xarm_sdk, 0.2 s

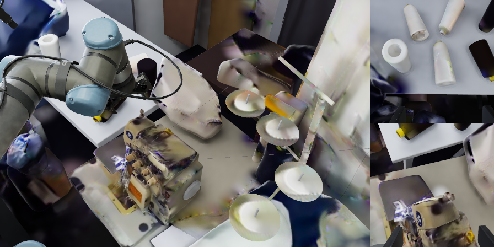R 441 -174 360, 29 17 -94, 92 -33 22, 88. L 371 365 415, 45 -1 -89, 2 -100 3, 87. Camera 49 -720 1014, 51 43 -74, 69 -73 5
right.set_servo_cartesian([441.3, -173.6, 360.2, 166.8, -14.6, 73.4])
right.set_gripper_position(850)
left.set_servo_cartesian([371.3, 364.9, 414.8, 178.4, -26.8, 2.1])
left.set_gripper_position(846)

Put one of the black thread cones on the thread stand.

right.set_servo_cartesian([457.8, -113.1, 335.9, 164.5, -9.9, 94.4])
